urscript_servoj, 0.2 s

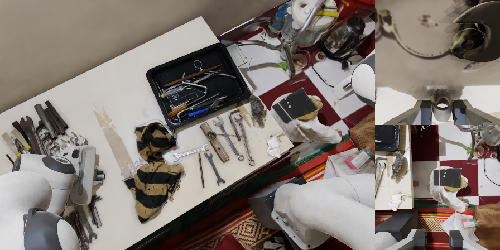R joints -22 -40 -27 -158 -20 119 15, 219 -573 297, -1 1 -100, -6 -100 0, 23. L joints -8 30 5 -131 -48 132 24, 432 237 19, -28 -50 -82, 87 -50 1, 19. Camera 170 18 1015, 26 -15 -95, -50 -87 0
servoj([-0.3812, -0.6901, -0.4670, -2.7568, -0.3425, 2.0824, 0.2675]) # right
rq_move(181) # right
servoj([-0.1336, 0.5208, 0.0824, -2.2941, -0.8359, 2.3112, 0.4184]) # left
rq_move(191) # left

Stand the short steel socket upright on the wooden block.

rq_move(180) # right
servoj([-0.1377, 0.4949, 0.0894, -2.3033, -0.8180, 2.2932, 0.3955]) # left
rq_move(255) # left
